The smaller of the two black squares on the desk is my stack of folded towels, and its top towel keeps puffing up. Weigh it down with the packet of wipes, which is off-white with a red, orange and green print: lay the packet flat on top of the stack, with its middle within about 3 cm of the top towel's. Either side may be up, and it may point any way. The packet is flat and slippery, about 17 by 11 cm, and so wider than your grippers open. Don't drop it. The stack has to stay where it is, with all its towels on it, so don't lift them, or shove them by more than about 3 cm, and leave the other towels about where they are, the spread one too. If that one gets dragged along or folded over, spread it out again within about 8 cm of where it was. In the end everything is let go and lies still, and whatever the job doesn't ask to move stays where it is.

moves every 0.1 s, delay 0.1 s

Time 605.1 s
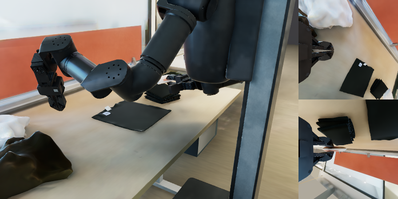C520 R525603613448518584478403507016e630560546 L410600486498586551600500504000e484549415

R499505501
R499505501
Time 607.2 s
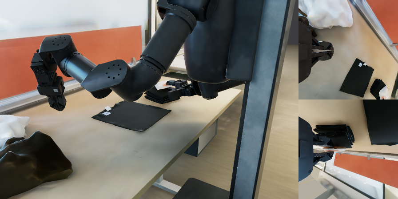C520 R525611613448518584478403507016e627562545 L410600486498586551600500504000e484549415

R493501506487500493540
R491497508486500492540
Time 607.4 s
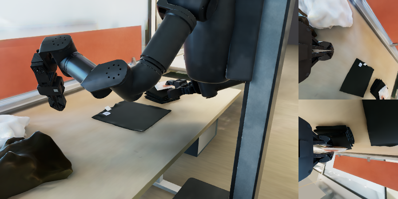C520 R524612614449526582474405514031e627561547 L410600486498586551600500504000e484549415

R490497507485500492532
R492499505485499491520
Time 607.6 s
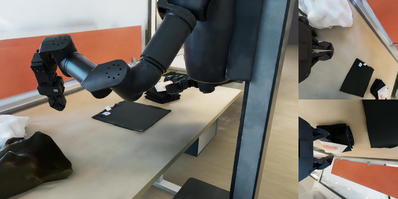C520 R523612616452539579467409525057e627560553 L410600486498586551600500504000e484549415

R494500503486499491511
R497502501486500492500
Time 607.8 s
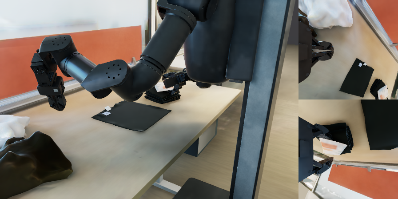C520 R522613617455551573461415535071e626559558 L410600486498586551600500504000e484549415

R498503500486500492500
R501503497488500493500
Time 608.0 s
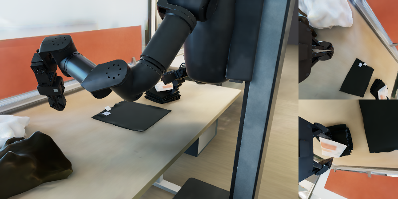C520 R521614616459561567456422544073e625559563 L410600486498586551600500504000e484549415

R502502495490500494500
R505503490494500497500
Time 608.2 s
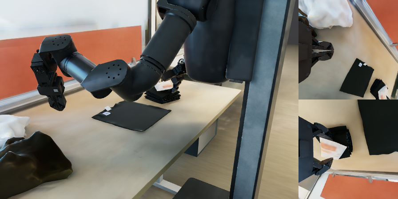C520 R522615616462569562452428550073e624558566 L410600486498586551600500504000e484549415

R506501489
R509504486
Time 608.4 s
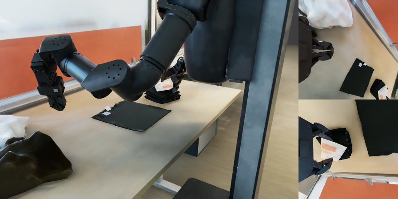C520 R522615614463571560451430552073e624558566 L410600486498586551600500504000e484549415

R506504490
R506503490
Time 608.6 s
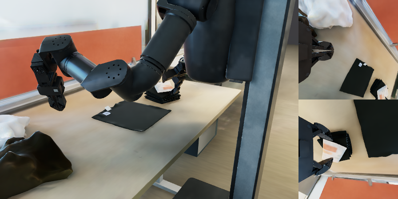C520 R524616612463571560451430552073e625557565 L410600486498586551600500504000e484549415

R508503488
R509505484
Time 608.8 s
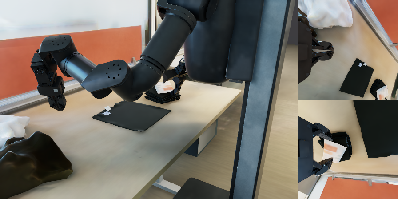C520 R525616611463571560451430552073e626557565 L410600486498586551600500504000e484549415

R506504489
R508492485
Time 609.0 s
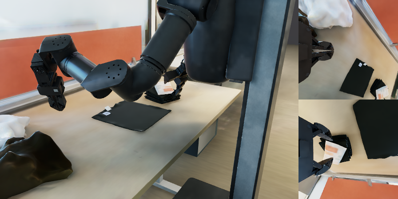C520 R526616608463571560451430552073e627557563 L410600486498586551600500504000e484549415

R513479480
R515468474
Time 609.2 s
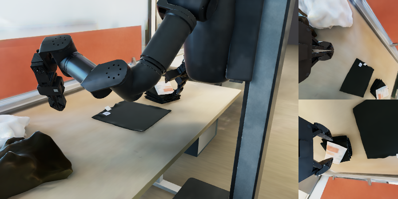C520 R528613606463570561451430552073e628557563 L410600486498586551600500504000e484549415

R515461474
R513457475
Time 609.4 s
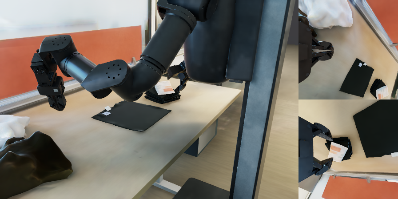C520 R531605601463570561451430552073e631555562 L410600486498586551600500504000e484549415

R514458475
R509476484e510498487
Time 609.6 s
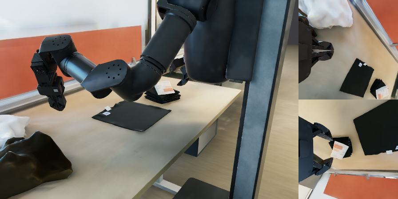C520 R534596597463570561451430551073e633555561 L410600486498586551600500504000e484549415

R504495494
R502502499
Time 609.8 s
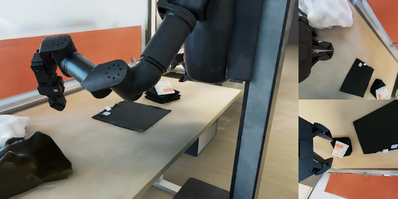C520 R535591594463571560451430552073e634554559 L410600486498586551600500504000e484549415

R501502499
R501502498
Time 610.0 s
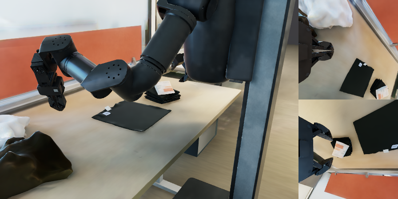C520 R535592594463571560451430552073e634554559 L410600486498586551600500504000e484549415

R501502498
R501501499
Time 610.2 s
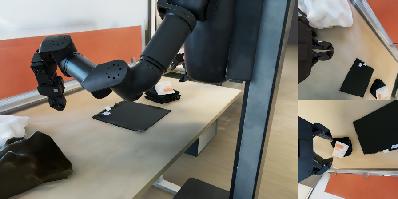C520 R535592594463571560451430552073e634554559 L410600486498586551600500504000e484549415

hold
hold
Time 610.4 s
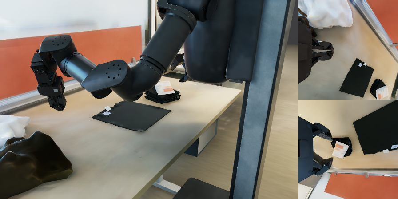C520 R535592594463571560451430552073e634554558 L410600486498586551600500504000e484549415

hold
hold
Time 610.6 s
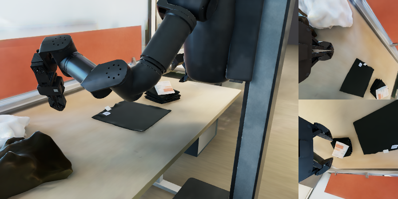C520 R535592594463571560451430552073e634554558 L410600486498586551600500504000e484549415

hold
hold
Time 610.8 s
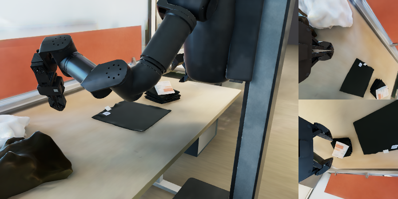C520 R535592594463571560451430552073e634554559 L410600486498586551600500504000e484549415

hold
hold
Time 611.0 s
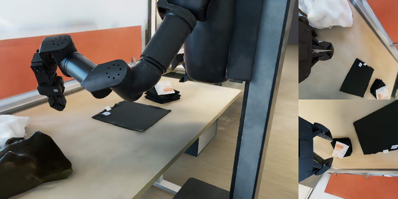C520 R535592594463571560451430552073e634554559 L410600486498586551600500504000e484549415

done
